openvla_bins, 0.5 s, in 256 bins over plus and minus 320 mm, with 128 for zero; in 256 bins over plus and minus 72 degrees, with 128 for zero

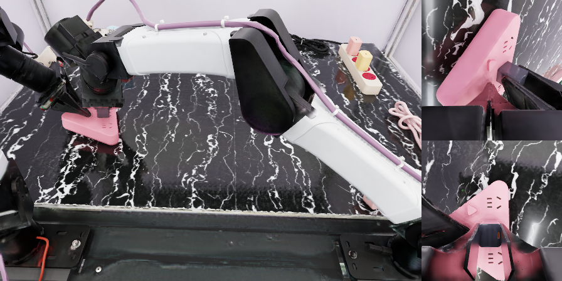R -247 -86 655, -34 -4 94, 94 -4 34, 27. L -287 -68 651, 55 36 75, 74 -62 -25, 0. Camera 464, 1 -71 -70

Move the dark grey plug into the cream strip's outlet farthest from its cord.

131 99 114 138 124 140 41 128 127 128 128 128 128 0
